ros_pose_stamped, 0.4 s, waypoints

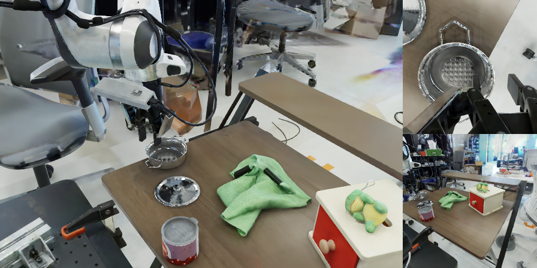R 518 313 45, -1 0 -100, -47 88 0, 40. Camera 205 -400 553, 46 71 -54, 84 -54 0
pose: {position: {x: 0.5177, y: 0.3131, z: 0.0452}, orientation: {x: 0.244, y: -0.970, z: -0.001, w: 0.002}}
gripper: {position: 0.0400}

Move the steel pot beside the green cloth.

pose: {position: {x: 0.5205, y: 0.3137, z: 0.0252}, orientation: {x: 0.244, y: -0.970, z: -0.003, w: 0.001}}
gripper: {position: 0.0404}
